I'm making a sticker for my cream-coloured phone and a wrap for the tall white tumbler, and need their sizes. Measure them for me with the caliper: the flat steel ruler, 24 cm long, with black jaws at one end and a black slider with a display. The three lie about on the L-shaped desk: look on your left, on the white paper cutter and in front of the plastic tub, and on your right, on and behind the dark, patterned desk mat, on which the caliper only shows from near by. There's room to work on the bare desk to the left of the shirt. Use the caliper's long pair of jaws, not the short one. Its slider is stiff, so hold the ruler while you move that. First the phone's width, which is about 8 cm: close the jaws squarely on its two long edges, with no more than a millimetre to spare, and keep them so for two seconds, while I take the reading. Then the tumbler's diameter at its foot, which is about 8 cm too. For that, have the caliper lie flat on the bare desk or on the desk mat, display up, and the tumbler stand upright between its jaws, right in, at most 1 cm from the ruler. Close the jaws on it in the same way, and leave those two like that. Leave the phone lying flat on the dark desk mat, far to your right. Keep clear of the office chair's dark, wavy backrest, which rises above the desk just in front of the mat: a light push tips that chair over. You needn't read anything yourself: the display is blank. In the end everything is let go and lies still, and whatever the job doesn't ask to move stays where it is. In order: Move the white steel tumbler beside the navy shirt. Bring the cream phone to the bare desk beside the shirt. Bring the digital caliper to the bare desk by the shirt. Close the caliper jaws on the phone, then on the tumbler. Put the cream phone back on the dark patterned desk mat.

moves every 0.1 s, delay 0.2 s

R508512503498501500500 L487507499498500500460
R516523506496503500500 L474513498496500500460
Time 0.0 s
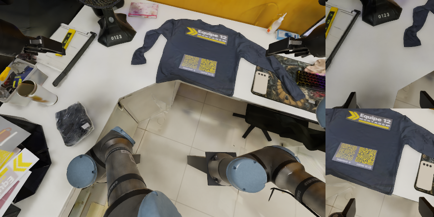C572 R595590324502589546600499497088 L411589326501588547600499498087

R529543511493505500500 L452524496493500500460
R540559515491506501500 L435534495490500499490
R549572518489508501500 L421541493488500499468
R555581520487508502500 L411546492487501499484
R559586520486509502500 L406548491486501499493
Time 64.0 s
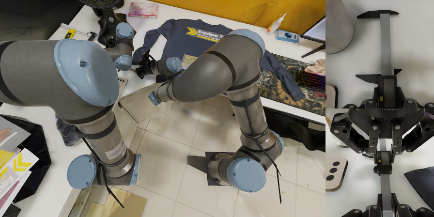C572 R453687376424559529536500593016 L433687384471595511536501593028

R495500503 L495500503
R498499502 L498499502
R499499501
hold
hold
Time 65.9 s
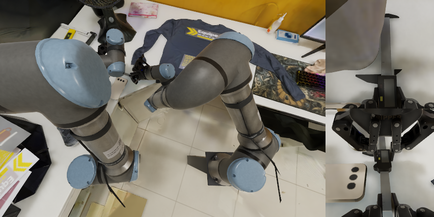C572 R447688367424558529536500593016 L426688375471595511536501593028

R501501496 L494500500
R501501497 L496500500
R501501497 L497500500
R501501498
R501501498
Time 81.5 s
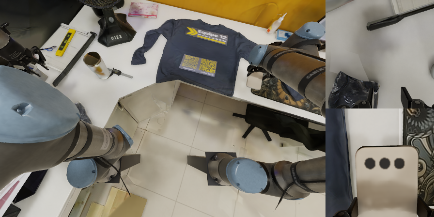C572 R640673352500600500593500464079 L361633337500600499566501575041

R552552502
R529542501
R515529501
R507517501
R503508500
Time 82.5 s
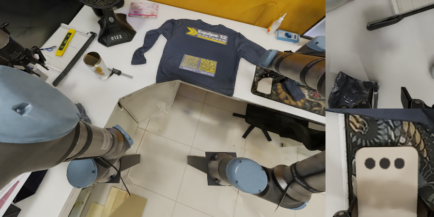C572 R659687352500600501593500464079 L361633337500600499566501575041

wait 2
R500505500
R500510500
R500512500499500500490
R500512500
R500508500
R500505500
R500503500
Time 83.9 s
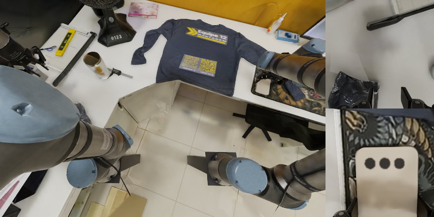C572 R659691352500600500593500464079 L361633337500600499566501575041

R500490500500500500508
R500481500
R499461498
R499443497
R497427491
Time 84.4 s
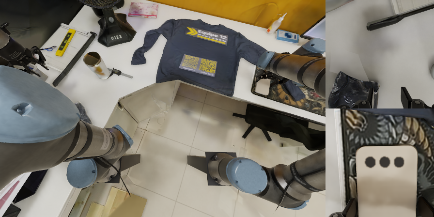C572 R659690352500600499593500464088 L361633337500600499566501575041

R495416486
R494419483
R493426483
R495446487
R496464491
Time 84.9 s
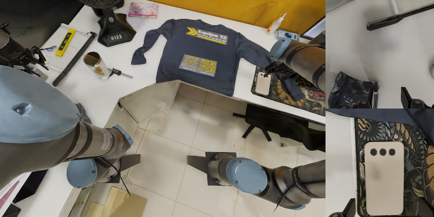C572 R658670349500600499593500464088 L361633337500600499566501575041

R498479495
R499489498
R500494499
R500496500
R500497500
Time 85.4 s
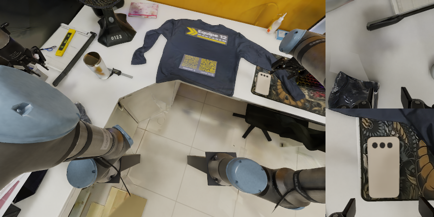C572 R657659346500600499593500464088 L361633337500600499566501575041

R500498500
hold
hold
hold
hold
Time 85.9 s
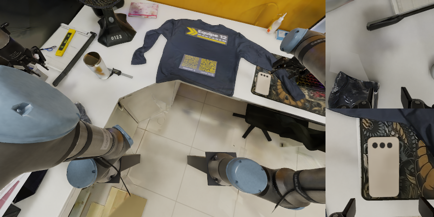C572 R657658346500600500593500464088 L361633337500600499566501575041

hold
hold
hold
hold
hold
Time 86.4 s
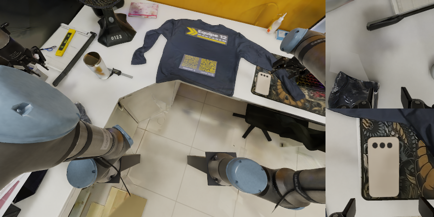C572 R657658346500600500593500464088 L361633337500600499566501575041

hold
hold
hold
hold
hold
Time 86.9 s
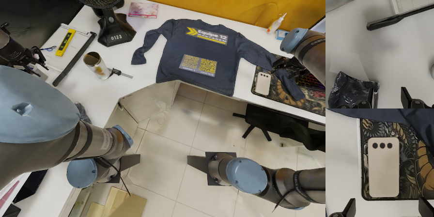C572 R657658346500600500593500464088 L361633337500600499566501575041

done
